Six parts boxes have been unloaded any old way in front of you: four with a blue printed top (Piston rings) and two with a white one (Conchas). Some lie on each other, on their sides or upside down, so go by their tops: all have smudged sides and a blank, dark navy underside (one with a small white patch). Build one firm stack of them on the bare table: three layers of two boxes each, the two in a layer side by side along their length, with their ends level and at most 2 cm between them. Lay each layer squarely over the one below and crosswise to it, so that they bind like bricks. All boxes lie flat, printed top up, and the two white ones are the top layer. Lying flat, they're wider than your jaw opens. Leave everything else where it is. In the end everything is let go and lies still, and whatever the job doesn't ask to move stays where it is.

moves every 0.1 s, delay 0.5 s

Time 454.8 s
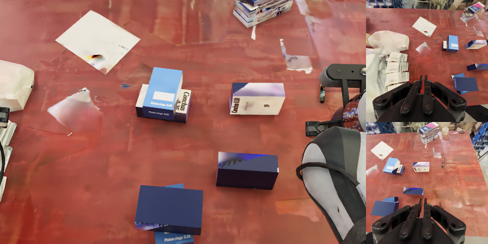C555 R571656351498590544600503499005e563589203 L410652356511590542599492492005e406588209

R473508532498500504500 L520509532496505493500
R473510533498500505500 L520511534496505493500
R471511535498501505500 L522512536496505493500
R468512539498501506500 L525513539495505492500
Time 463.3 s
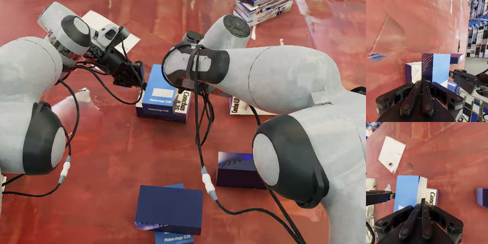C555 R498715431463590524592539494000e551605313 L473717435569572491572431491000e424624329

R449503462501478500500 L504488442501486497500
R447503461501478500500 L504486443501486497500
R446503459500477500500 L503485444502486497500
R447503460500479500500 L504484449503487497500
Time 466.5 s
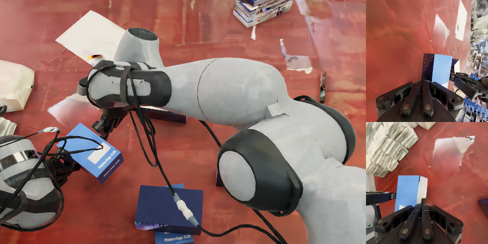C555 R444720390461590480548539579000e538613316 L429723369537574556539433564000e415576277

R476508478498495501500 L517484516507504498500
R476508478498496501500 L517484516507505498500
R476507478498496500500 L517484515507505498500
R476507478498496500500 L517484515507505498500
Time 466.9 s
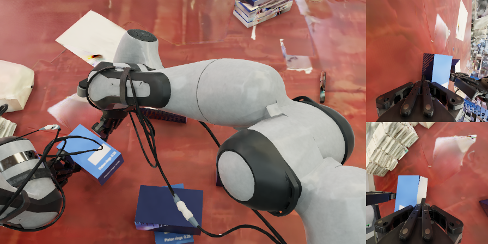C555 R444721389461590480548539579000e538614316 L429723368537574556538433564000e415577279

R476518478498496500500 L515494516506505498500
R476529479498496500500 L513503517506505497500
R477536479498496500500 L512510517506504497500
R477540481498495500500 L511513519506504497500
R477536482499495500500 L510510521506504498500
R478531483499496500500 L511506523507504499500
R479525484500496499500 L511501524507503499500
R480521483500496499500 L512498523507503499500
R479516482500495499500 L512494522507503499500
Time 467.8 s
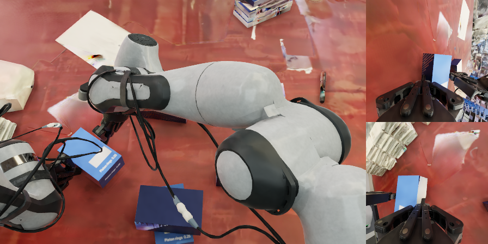C555 R443725389461590478548540579000e538616317 L429727367538574556538433564000e415578281

R480515481500495499500 L512494522507503499500
R488515493500495499500 L504500511506503499500
R497514505500496499500 L496505500506503500500
R498514505499496499500 L495505498505503500500
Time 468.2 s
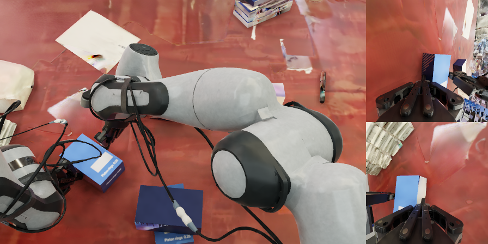C555 R443732389461589478548540578000e537620319 L428733367539574555537432564000e416580288

R505503510502496497500 L490496487502503502500
R512492517505497496500 L485486476498503505500
R513473515505498495500 L488471476498504505500
R513457509504498495500 L493455478499504503500
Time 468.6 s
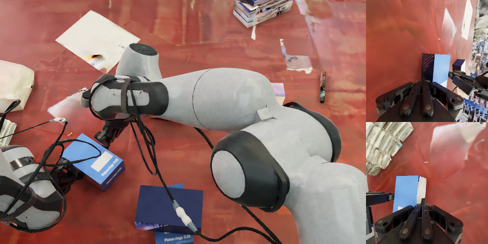C555 R443732390461589478547540578000e537621319 L428733368539573556537431563000e416580288

R525445500500501491500 L507443482499506499500
R538440494497504488500 L519438482498509497500
R549453491494507486500 L528449482497512496500
R555469490493509485500 L532462481496513496500
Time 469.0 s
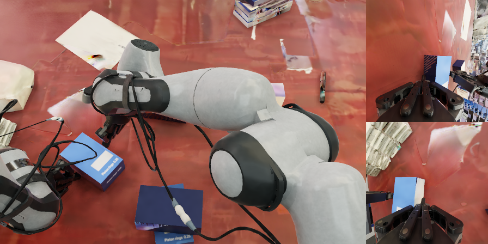C555 R444731393460589478547540579000e537622320 L426734367539573557538431562000e415580287

R557485489492510485500 L533474481496513497500
R545498489494508488500 L525486483496510498500
R545502488494508488500 L526490485496511498500
R547501486493508487500 L528492486495512497500
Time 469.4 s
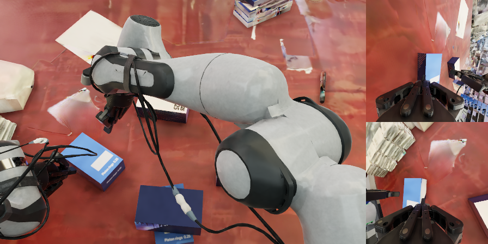C555 R448714395464590477550539577000e538615317 L428720366544573553539432562000e413576275

R552499485492510486500 L531490488495513496500
R542498488495507489500 L523490491497510498500
R544498488494508489500 L524490494497510498500
R547498486493508488500 L527491495496512498500
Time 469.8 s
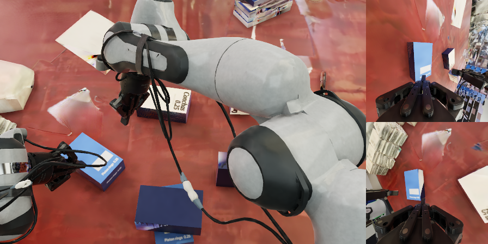C555 R463706394471591472562540568000e542609314 L437712365553572545541432561000e411574265

R553499484491510487500 L532491495494513497500
R542500488494507489500 L523494497496510499500
R543500488493508490500 L524497498495510500500
R545500486492509490500 L526500497494512500500
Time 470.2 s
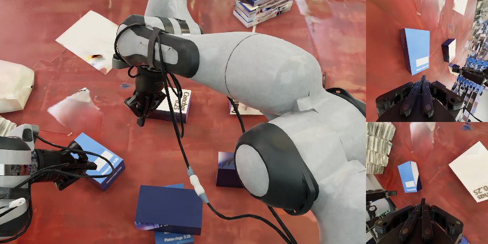C555 R474705392476591466570540559000e545607313 L445710363560571537543432560000e411574265

R550500484490510489500 L531500497493514499500
R539500487493507491500 L522503499495511500500
R540500487492508491500 L523504500495511500500
R541500486491509491500 L525505500494511500500
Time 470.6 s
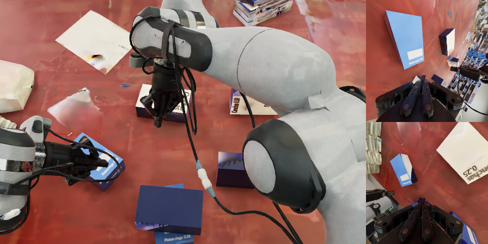C555 R486703390480589460578540549000e548605313 L453706363567569528545432559000e412574266

R547499484489510490500 L531503499492513499500
R551499485488511491500 L534502501492514499500
R551498485487512491500 L534503502492514500500
R550498486487513492500 L534504503492514500500
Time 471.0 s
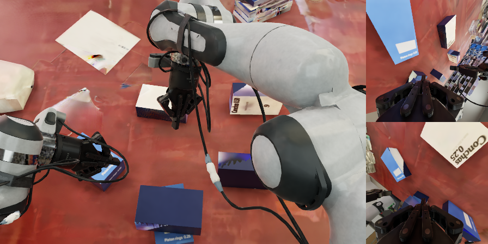C555 R498703387482586453584538539000e551605314 L461704363572567518547434558000e413574269

R547499487487513493500 L534505502492515500500
R545500487487513493500 L534505503492515500500
R543501488487513494500 L534505503492515501500
R543503488486513494500 L534505504492514501500
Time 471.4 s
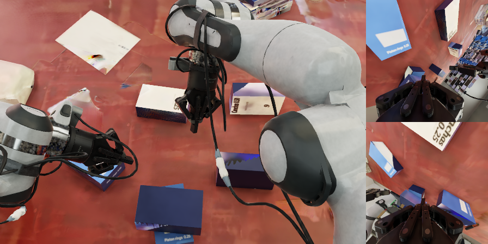C555 R512702383484581444590535526000e555605314 L471702363576565506550435557000e416576275

R543504489485513495500 L535505504491514501500
R542505490485513495500 L534506504491514501500
R542505491485513496500 L535506504492515502500
R542506491485513496500 L535507505492515502500
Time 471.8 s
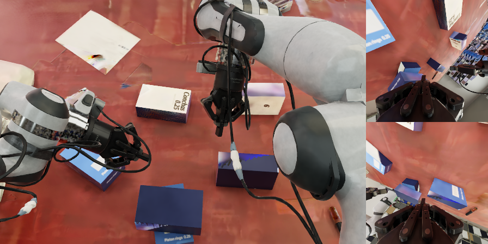C555 R528700379482574436594532510000e560606315 L482701364578562491555438556000e419578283

R541505492485512496500 L535507505492515502500
R541506491485512496500 L535507506492515502500
R540506492485512497500 L535508506492514502500
R537507493486512497500 L532509506492514502500
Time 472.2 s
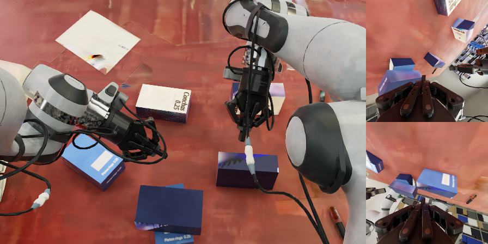C555 R542699374476565428596528494000e566608317 L493700365578558477560441554000e423583291

R527507496490509497500 L524510505494511503500
R522509497491508497500 L519512505496510503500
R517510498492506497500 L515513504497509503500
R515510498493505497500 L513512502497508503500
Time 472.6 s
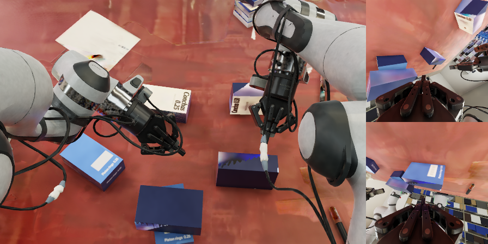C555 R555699370469554422595525479000e572613320 L504699366575554463565445552000e428588300

R513510499494505497500 L511512502497508503500
R512510500494505497500 L509511501498507503500
R510509500495504498500 L507511501498506503500
R510508500495504498500 L506511500499506504500
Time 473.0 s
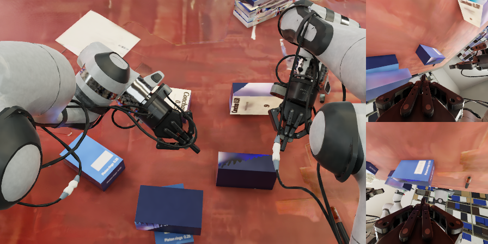C555 R563700367463547420593522470000e577617322 L511700368573552455569447550000e431594306

R509508500496503498500 L506510500499506504500
R509508500496503497500 L506510500499506503500
R507508501496503497500 L505509499499505503500
R505507502497503497500 L502509499500505503500
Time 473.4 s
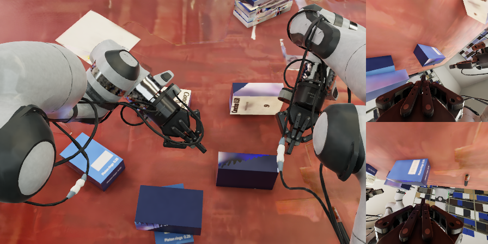C555 R568701366459542419591520465000e579620323 L515701369571550450571449549000e433599310

R502506503498502497500 L500508499500504503500
R501506503498501497500 L498507498501504503500
R501505503498501497500 L498506498501504503500
R500505502498501497500 L497506497501504503500
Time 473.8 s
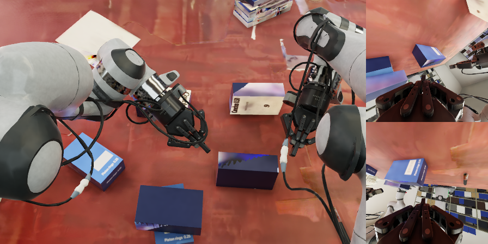C555 R570702365457539418591519462000e581622324 L518702369569549447572450548000e434601312

R500505502 L499505498500503503500
R500504501 L500504499
R500503501 L500503500
hold
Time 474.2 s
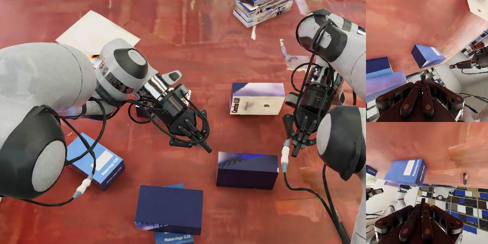C555 R571702365457539419590519461000e582623324 L518703369568549446573450547000e435603313

hold
hold
hold
hold
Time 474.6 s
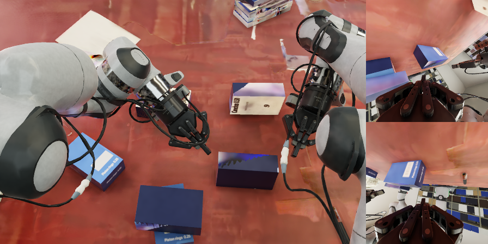C555 R571704366456538419590517460000e582624324 L518704369566551445575452545000e435603314

hold
hold
hold
hold
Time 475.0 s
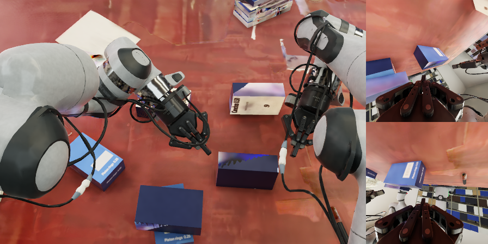C555 R571704366457539418590516460000e581625325 L518704369566551444575452545000e436604314

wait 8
R500512498 L499512500
R500525498 L499526500
R500539499 L499539500
R500549500 L500549502
R500555501501500501500 L502556505
R501557502 L503557508503501497500
R499547504 L508548509503501497500
R496538506 L513538509503501497500
R491524508 L519524508503500497500
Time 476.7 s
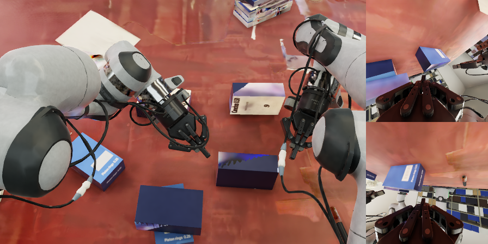C555 R571709366457538418590515460000e581627326 L517709368565551444576454546000e436606316

R486515509503499501500 L522515507503500497500
R480509510503500501500 L527507505503499496500
R475506510 L530503503502498496500
R471505510502502500500 L534501502502497495500
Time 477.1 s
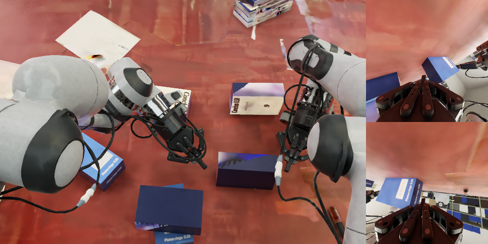C555 R570724364456537418590515459000e582634328 L516725368564551443577455546000e438613320

R468504509501503500500 L537500501501495495500
R472494508502503500500 L532491502501495496500
R473485508502503501500 L530481502501495496500
R461469510508505500500 L519467507506498495500
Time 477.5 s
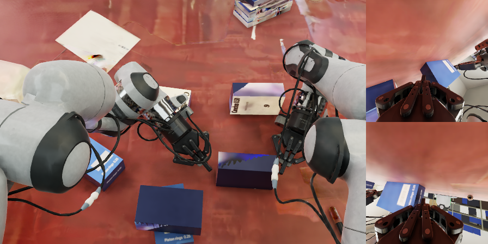C555 R566726365455537419589518458000e581637329 L521727369565551443576453544000e439617322

R449456511513507500500 L508453511512501495500
R436454511517509500500 L496452514517504495500
R440463504513507500500 L500461506514504495500
R436471500514507499500 L496469503516505494500
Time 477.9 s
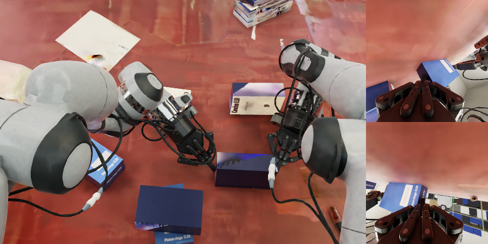C555 R564726366455538419589517458000e580635328 L523726369565551444576452544000e440616321

R444484496509505500500 L505481497512504494500
R438489499512507500500 L500485500515505494500
R433489502515508500500 L495485503518506493500
R440490502513507500500 L501486501515505493500
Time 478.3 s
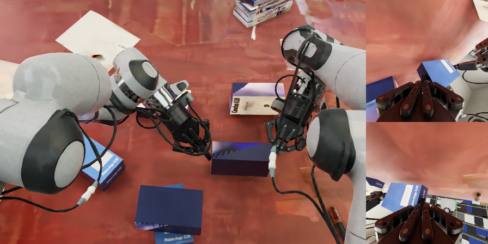C555 R558716372451550429587522456000e578623324 L517716375563558448577448535000e437611319

R435486502515507500500 L498482502516506493500
R432484504517508499500 L495481503518508492500
R427485508520509498500 L490481507522509492500
R423484508522509497500 L487481507523510491500
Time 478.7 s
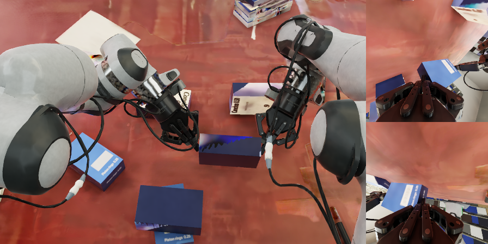C555 R551713374450559436586525456000e574610318 L510714378561564452579444525000e435605316

R422484509523510496500 L486482507523510491500
R422485509523510495500 L487483506523511490500
R423485509523510495500 L488485505523511490500
R424486510523510495500 L490486504522512490500
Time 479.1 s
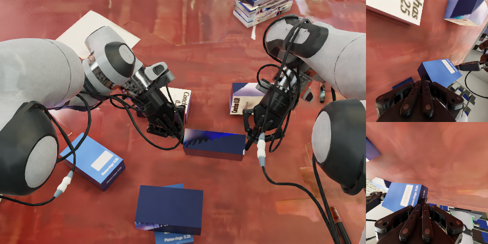C555 R539711377448571452584531455000e569598309 L499712384559571461579439508000e431600312

R439487506516507497500 L503488496515509491500
R439486508516507497500 L504489496515509491500
R438485512518507496500 L503490499517509490500
R446486512515506498500 L510490496513507490500
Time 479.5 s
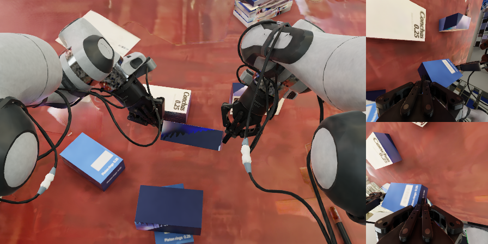C555 R525709382450583474582536456000e564589298 L485709392559577475576437486000e427595309

R441484513517506497500 L505490497514508489500
R438482515519506496500 L503489498516508488500
R445482514516505497500 L510490496513507488500
R441482515517505496500 L506491496514508488500
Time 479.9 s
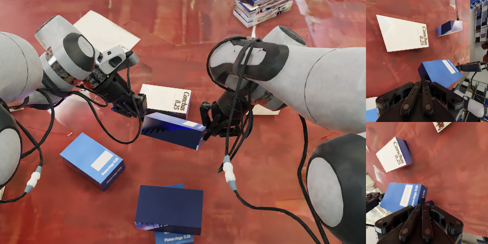C555 R514708384455589492582538457000e559584290 L475708398559579484573439468000e423593307

R438481517519505494500 L504491498515509487500
R446481516517504495500 L511491495512507488500
R440481517518504494500 L506493496513508488500
R438482520519504493500 L504495498515509487500
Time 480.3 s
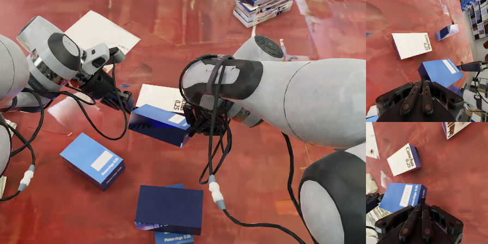C555 R505708386459591505582539457000e556582287 L467708403561579492569442456000e420592307

R445483520517503495500 L511495496512508488500
R439486521518502495500 L506499498513508487500
R437489525520502493500 L504502501514509486500
R443489524518502495500 L510502499512508486500
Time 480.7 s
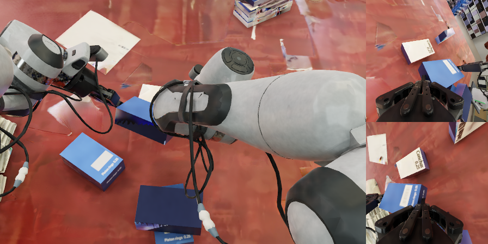C555 R495707389467592520581539457000e551582285 L458707408565576500563446444000e416592307

R437496525519502495500 L505510501512508486500
R437500528519500495500 L505514503512509486500
R440502530519500494500 L507515504512509486500
R445506526516498497500 L513519499508508488500
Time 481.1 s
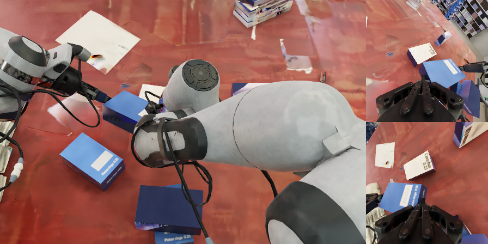C555 R485706391479591535583536457000e544584284 L449706412570571508556452432000e412593308

R453506523513496499500 L519520495505506490500
R460505521511495501500 L525518491503505492500
R465500520509495501500 L529514488502505492500
R466495519509495502500 L530510487501505493500
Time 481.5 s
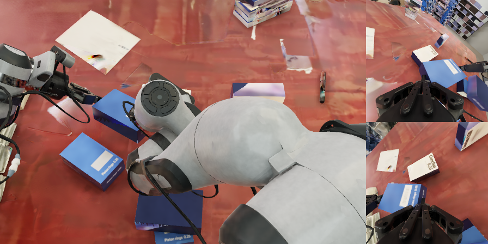C555 R476710392489588546583534455000e532587282 L442710415575564514550458424000e408596311

R464492518509494503500 L529508487501504493500
R463490517509494503500 L528508487501504493500
R462491517509494503500 L528508486501504493500
R462491516509494503500 L529509486501504493500
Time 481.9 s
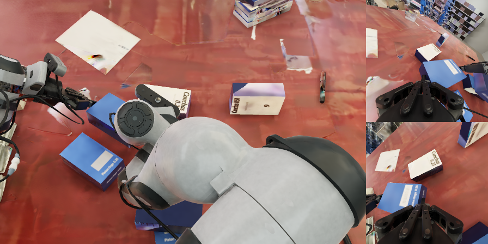C555 R472717392493587549583533455000e522593281 L438717416577562515547460422000e405600315

R462490516508494503500 L529509486501504493500
R463488517508494503500 L529506487501504494500
R463485518508494503500 L530503488501504494500
R463483518508494504500 L530501488501504494500
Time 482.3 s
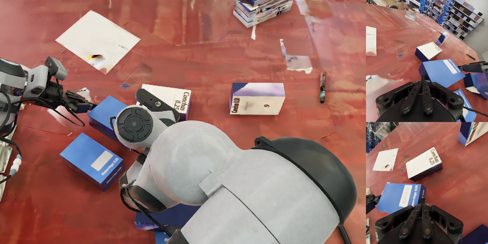C555 R472720392493586550583532455000e520594282 L438719416577562514547460421000e405601316

R463482518508494504500 L530500488501504494500
R463482517508494504500 L530501487501504494500
R464482517508494504500 L530501487501504494500
R464482517508494504500 L530501487501504494500
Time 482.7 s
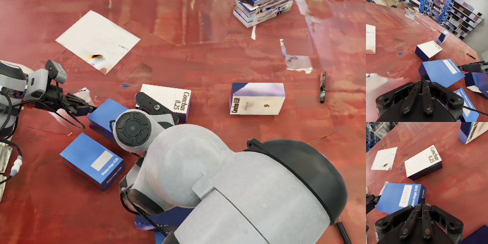C555 R472722392494586550584532455000e518596282 L437721415578561514546460421000e404602317

R464482517508494504500 L530501487501503494500
R461491511510494503500 L527510481502504492500
R459499505512494501500 L525518474504504491500
R457506500512494501500 L522525468504504491500
R455509495512493501500 L520528463504504491500
R456506497510493502500 L521524465503503492500
R459500501509493503500 L523518468502503493500
R463495507508494503500 L527512473501503494500
